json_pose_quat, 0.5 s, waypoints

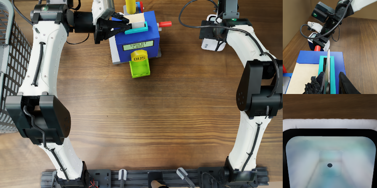R 554 -264 52, 48 -10 -87, -17 -99 2, 86. L 441 82 297, 13 -95 -29, -99 -14 3, 16. Camera 44 41 903, 29 0 -96, -2 -100 0
{"right": {"position": [0.554, -0.264, 0.052], "rotation": [0.030, 0.965, -0.080, 0.249], "gripper": 0.086}, "left": {"position": [0.441, 0.082, 0.297], "rotation": [0.399, 0.612, -0.519, 0.444], "gripper": 0.016}}

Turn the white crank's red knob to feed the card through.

{"right": {"position": [0.548, -0.280, 0.062], "rotation": [-0.007, 0.966, 0.041, 0.254], "gripper": 0.070}, "left": {"position": [0.441, 0.117, 0.319], "rotation": [0.385, 0.605, -0.526, 0.458], "gripper": 0.017}}
